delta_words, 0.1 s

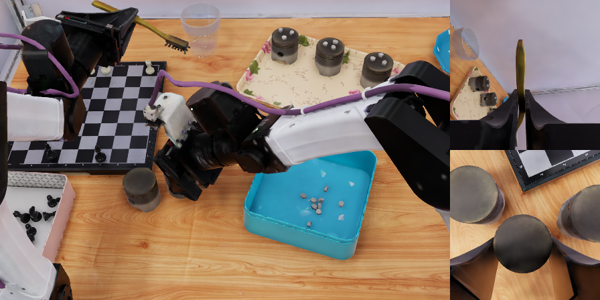R -111 727 532, -71 62 34, 42 -1 91, 56. L -188 534 716, 26 -2 97, 14 -99 -6, 7. Camera 765, -4 78 62, 100 5 0

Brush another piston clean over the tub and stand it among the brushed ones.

R right 3 down 3 near 4 tipnear 1 tipright 1 close 16 L down 4 tipnear 1 close 7
